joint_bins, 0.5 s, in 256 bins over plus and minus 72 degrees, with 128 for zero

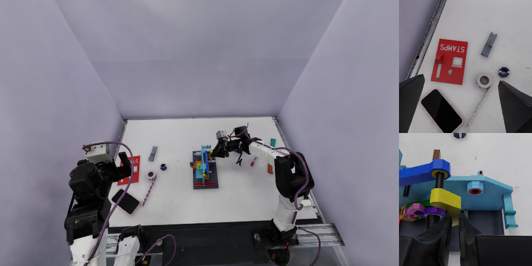R joints 16 113 76 -14 -68 -46, 381 -44 132, -2 96 -29, 100 1 -4, 10. L joints 12 41 61 -42 0 0, 239 359 323, 91 20 -37, 21 -98 -1, 94. Camera -55 41 878, 62 -2 -79, -4 -100 0

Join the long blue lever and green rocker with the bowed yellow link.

129 128 128 130 128 128 0 128 128 128 128 128 128 252
